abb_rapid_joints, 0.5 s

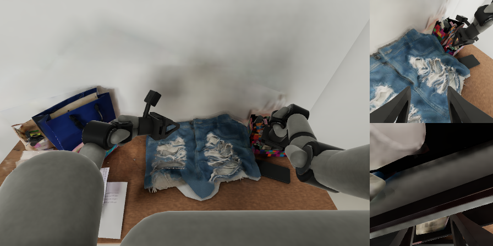R joints -24 0 26 -54 11 66 10, 559 -308 40, 21 -2 -98, -44 -89 -8, 39. L joints 14 33 6 -135 26 51 -45, 499 99 240, 46 -79 -41, -74 -60 31, 41. Torso joints 704. Base. Camera 62 60 687, 70 0 -71, 0 -100 0
T_ROB_R: MoveAbsJ [-23.9,-0.2,25.9,-54.1,11.4,65.6,9.9], vmax, fine, tool0;
T_ROB_R: g_MoveTo 38.8;
T_ROB_L: MoveAbsJ [13.7,32.6,5.8,-134.9,26.0,51.1,-44.6], vmax, fine, tool0;
T_ROB_L: g_MoveTo 40.9;
Set_torso [704.5];
Set_base [0.0,0.0,0.0];

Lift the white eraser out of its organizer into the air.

T_ROB_R: MoveAbsJ [-25.8,-5.9,35.4,-52.2,4.0,63.4,11.6], vmax, fine, tool0;
T_ROB_R: g_MoveTo 27.8;
T_ROB_L: g_MoveTo 42.2;
